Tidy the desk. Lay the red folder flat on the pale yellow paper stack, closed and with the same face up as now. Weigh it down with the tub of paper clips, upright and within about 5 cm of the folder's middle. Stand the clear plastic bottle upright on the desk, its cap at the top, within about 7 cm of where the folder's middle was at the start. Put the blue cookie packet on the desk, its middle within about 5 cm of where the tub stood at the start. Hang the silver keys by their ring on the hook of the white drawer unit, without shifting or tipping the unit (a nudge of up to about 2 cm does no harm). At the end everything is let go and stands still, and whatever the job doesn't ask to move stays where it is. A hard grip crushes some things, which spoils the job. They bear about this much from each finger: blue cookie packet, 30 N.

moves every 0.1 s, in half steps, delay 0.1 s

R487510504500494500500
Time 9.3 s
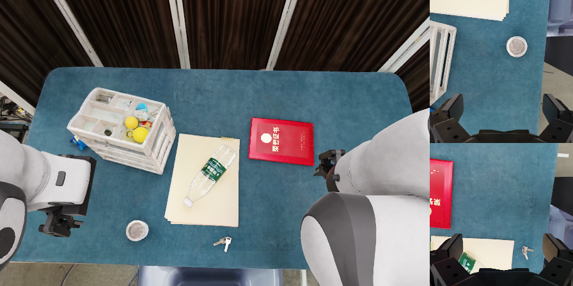C570 R557638270499600500504500400085e561555152 L433642266500600497500497400085e435555150

R476520510500490500500
R442544523500480500500
R423562533500470500500
R403576540500464500500
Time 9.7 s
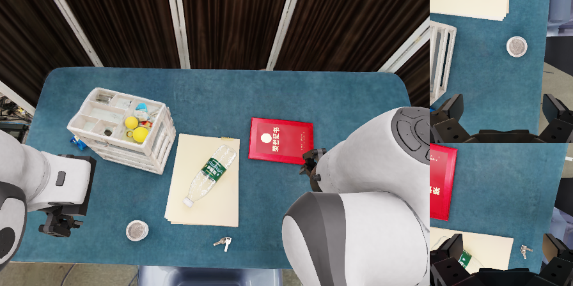C570 R547646274499600500518500402085e561553159 L433642266500600497500497400085e435555150

R404578541500462500500
R402574542500462500500
R400574543500462500500
R400574543500462500500
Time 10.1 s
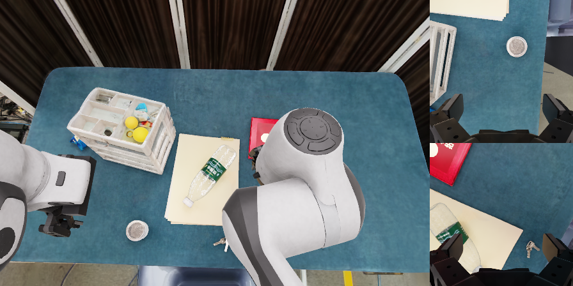C570 R524664282500600500549500413085e558548182 L433642266500600497500497400085e435555150

R402576542500462500500
R404574541500462500500
R406572541500462500500
R421562536500468500500
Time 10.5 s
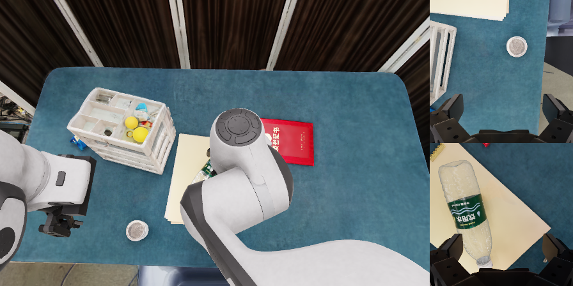C570 R506678289500600500570500429085e551549201 L433642266500600497500497400085e435555150

R435550532500474500500
R459530522502484499500
R473520513502490499500
R489508506
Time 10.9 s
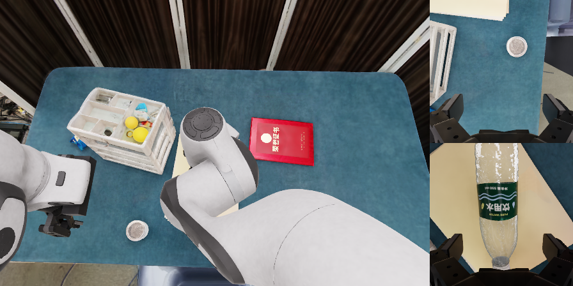C570 R496686294500600500579500439085e546552214 L433642266500600497500497400085e435555150

R497502503
hold
hold
hold
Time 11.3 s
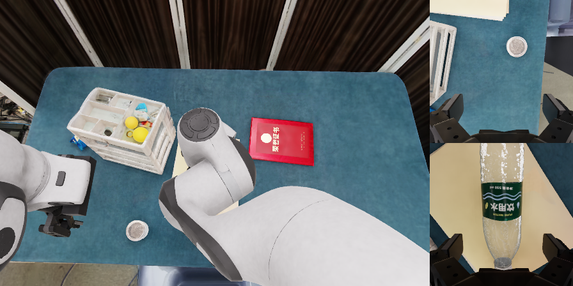C570 R495686294500600500579500439085e545553216 L433642266500600497500497400085e435555150

hold
R500516500
R500532500
R498566501
R499588503
R499580503
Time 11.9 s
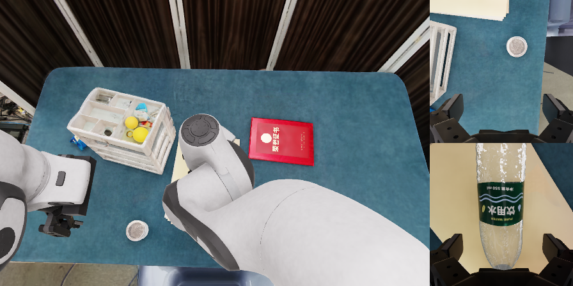C570 R496698294500600500580500439085e544556221 L433642266500600497500497400085e435555150

R497558503
R497528503
R496522501
R499514503
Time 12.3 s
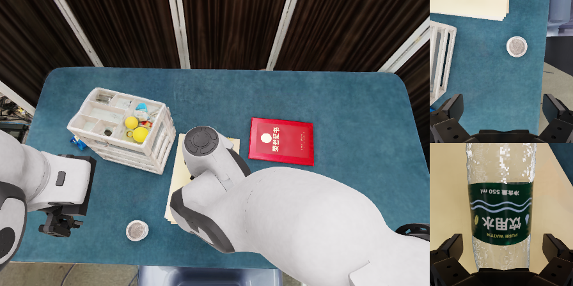C570 R495707294500600500580500439085e541560229 L433642266500600497500497400085e435555150

R499506503
hold
hold
hold
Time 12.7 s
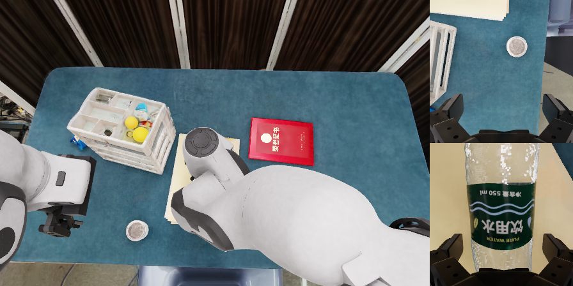C570 R495707294500600500579500439085e540561229 L433642266500600497500497400085e435555150

hold
R500500500497500499460
R500502500498500501460
R501500502500500500460
R500502500500500500460
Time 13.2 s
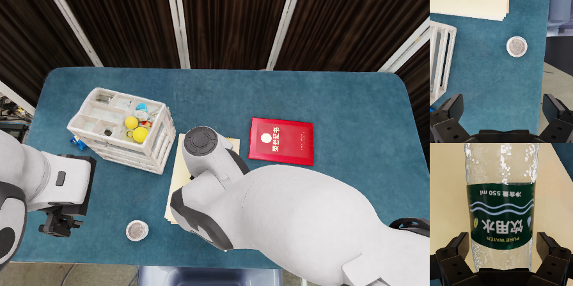C570 R495707294500600500579500439063e540561229 L433642266500600497500497400085e435555150

R500502500500500500460
R500502500500500500460
R502488499500500500460
R502472499500500500460
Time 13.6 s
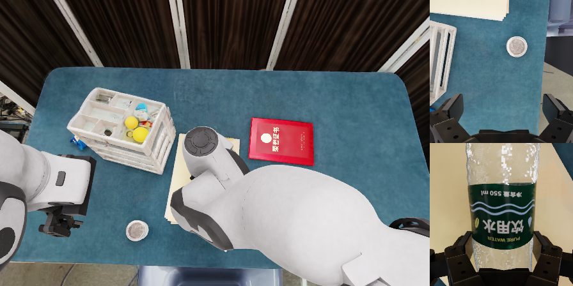C570 R495707294500600500579500439061e541560228 L433642266500600497500497400085e435555150

R520444496500506500490
R537426492498510501490
R580446487498528501490
R606478485498544501490
